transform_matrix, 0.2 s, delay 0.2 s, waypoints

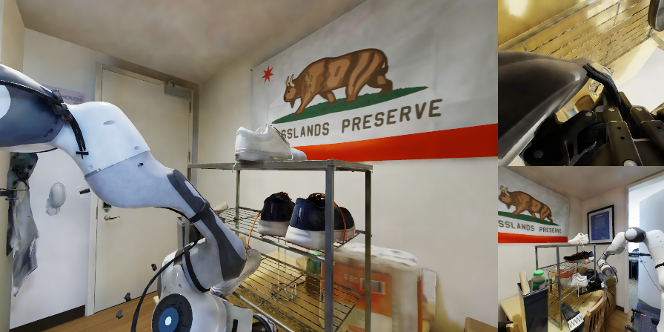R 624 -52 172, 71 41 -57, -3 83 55, 9. Camera 257 -506 601, 66 75 3, 75 -66 2
matrix: -0.700 -0.032 0.713 0.624 0.377 0.831 0.408 -0.052 -0.606 0.555 -0.570 0.172; gripper: 0.009

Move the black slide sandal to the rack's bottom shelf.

matrix: -0.649 -0.138 0.748 0.683 0.388 0.786 0.481 -0.037 -0.655 0.602 -0.457 0.132; gripper: 0.000
